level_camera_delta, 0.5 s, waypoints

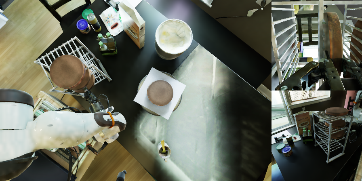R -333 764 99, -52 1 86, -1 -100 1, 17. Camera 968, -4 99 11, 100 4 0

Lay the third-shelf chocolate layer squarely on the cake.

R576476420506544503501
